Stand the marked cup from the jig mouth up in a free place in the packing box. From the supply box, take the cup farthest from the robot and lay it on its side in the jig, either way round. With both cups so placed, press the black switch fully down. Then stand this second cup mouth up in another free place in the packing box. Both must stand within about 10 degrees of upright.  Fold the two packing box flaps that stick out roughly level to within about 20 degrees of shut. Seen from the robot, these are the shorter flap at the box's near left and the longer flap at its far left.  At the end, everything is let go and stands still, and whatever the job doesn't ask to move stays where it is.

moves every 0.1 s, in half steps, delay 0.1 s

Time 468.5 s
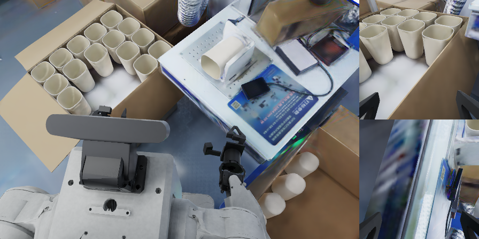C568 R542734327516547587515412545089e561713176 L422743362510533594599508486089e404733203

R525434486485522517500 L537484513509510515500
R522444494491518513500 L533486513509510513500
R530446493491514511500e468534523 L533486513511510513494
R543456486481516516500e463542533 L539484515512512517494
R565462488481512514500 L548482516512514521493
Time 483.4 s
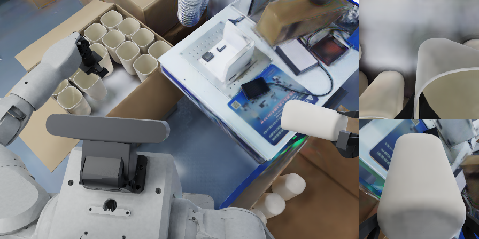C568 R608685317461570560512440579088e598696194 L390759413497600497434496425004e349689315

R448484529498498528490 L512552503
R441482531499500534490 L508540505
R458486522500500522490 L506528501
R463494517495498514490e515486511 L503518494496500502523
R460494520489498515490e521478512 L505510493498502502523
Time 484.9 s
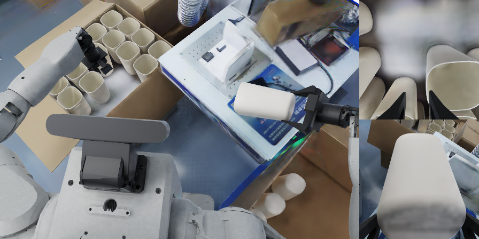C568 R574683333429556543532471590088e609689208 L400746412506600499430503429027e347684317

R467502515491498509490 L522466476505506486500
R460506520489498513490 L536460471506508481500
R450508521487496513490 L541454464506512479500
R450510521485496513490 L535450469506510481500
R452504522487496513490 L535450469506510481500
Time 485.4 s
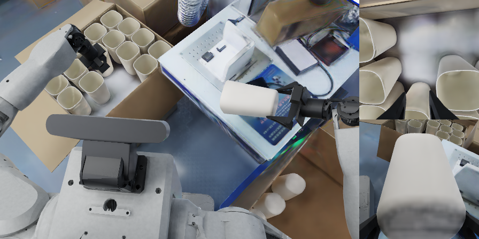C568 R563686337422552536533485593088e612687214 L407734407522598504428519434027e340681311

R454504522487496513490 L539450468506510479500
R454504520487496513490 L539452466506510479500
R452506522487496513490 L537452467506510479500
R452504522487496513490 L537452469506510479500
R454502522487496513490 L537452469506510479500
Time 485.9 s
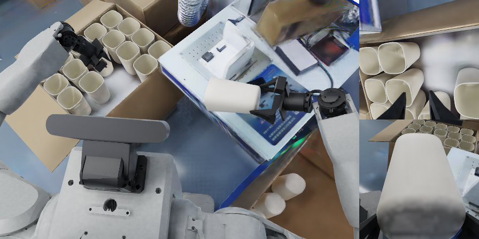C568 R551689343415545528532501595088e616683222 L417718401540591509428538441027e334677307

R454500522489496513490 L539452468506510481500
R456500524489496513490 L539452466506510481500
R454498524489496513490 L545454468508512479500
R460496524491496513490e492524545 L547458466508512479500
R472492519495498508490e489526533 L528482475503506488500
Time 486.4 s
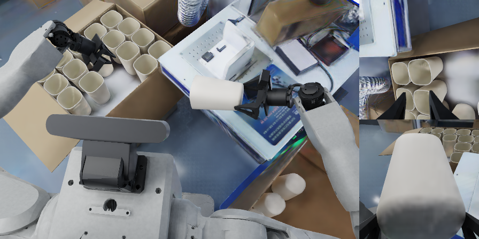C568 R539693347410538521529516594088e618682232 L428704395557581512433555451027e331675303

R468492521493498513490 L530482475501506488500
R456500520489496515490 L542472472500510480500
R450502523487496517490 L555462465499514470500
R448498525489496517490 L559466465495516466507
R448498525490496519490 L559476465489516467507e516534501
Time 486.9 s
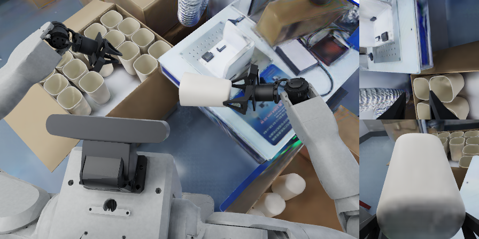C568 R529695352406531515525529593088e613690241 L438694389573568509441569457028e330676302

R450498525489496517490 L565480464489516465507e522542504
R448500525487498517490 L573482463489516463500
R450500523487498517490 L573490461489516465505
R450500521488496519490 L571488466489516465500
R469500511493496513490 L546496478492510479500
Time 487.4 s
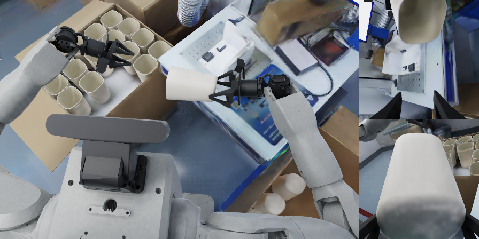C568 R518697358403521512520542589088e605702249 L452686381590543494459581458037e334683303

R486494505499498506490 L540498480494510480500
R500494500 L540492480494510478500
R502494498 L542490480492510479500
R502496496e512486501 L533500483495506486500
R500498496e514482501 L527500486497506488506e524534500
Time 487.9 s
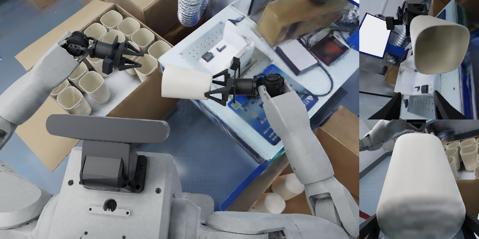C568 R515697359402517511517544588088e602705252 L461682378596526486471586457038e339689304

L525502486495506488506e524534500
L527502486495506488500
L525506484495506490500
L519504488497506492500
L517502490497504492500
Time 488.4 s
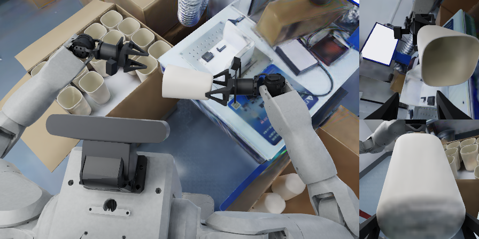C568 R515697359402517511517544588088e604703252 L466680375597517482477587457043e343694305

L519502490495504492500
Re510486503 L519504488495504492500e522528498
Re510488503 L513506491e518524496
R504498502 L509510493
L505510493
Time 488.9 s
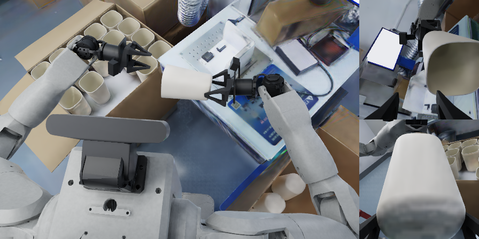C568 R515697359402517510517544588088e605702252 L468679374597511480481588456043e346697305

L504508496
L502506498
L502504498
hold
hold
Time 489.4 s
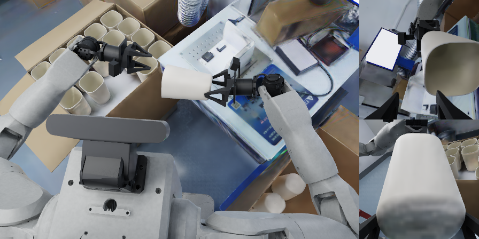C568 R515697359402517510517544588088e605702252 L469680374597512480480587455043e347698305

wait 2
L527510490500502498494
L555518481502504496494
L558516479500504496500
L562512478498504496492
L565508482500502498492e551538508
L555504487e547536506
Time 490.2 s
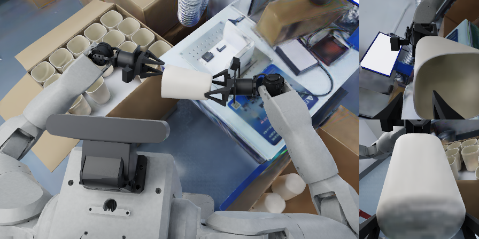C568 R515697359402517510517544588088e605701252 L480684370597510477480588456031e354703306

L541498488
Re508490501 L523500492
Re508490501 L510498497500500500471
R504498502 L502498500500500500471
L498496502500498500484
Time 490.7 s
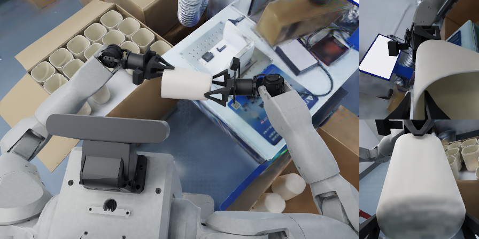C568 R515697359402517510517545588088e606700252 L487685368597509476481588456010e360708307

hold
hold
hold
R500500500502500500514
hold
hold
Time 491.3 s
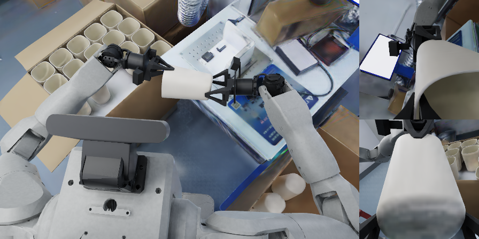C568 R515697359402516510516544588089e606700252 L488684368597509477482588457004e360708307

hold
L500496500
R530498495 L502494502
R560492493 L500496500
R560492495
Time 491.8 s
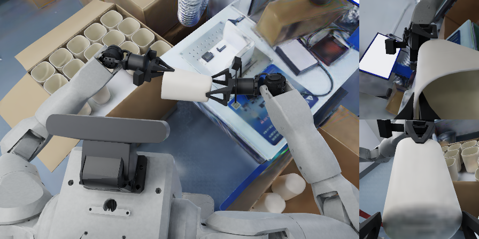C568 R517695359402516510516543589090e607699252 L488685368597509477481588456004e360708307

R560514503499504488492 L501500506
R561524507501508484492 L503498510502496502497
R563536512504512474480 L511502531505484508497
R566544522505516465485 L515504551507474513497
R563546527507516463477e517470488 L519500559510470517497
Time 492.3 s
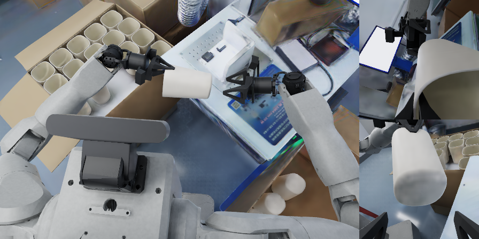C568 R532698361406529516527538589070e613690248 L488687373598515485480588456004e361708307

R560544525507516465487e513478489 L525494560512470517497
R560548525505516465478 L531494557512468517497e534508519
R558550521505516465486 L535498553511468515497e538510519
R560548523505516465477 L546502542515470511497
R560548523505516465486 L552506538519470508497
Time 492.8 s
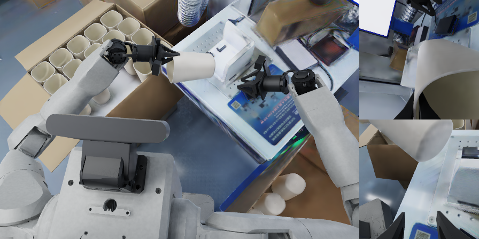C568 R547707368422554532548519586033e617683246 L493689389594530516478588458004e366709311

R560544523505516465479 L563510527522472504497
R558546523507516465488 L570510518524474498497
R546534518505512471486 L577514511524474496497
R533526511502508482495 L575520505524474498497
R516514505499504492500 L552514497514486499497
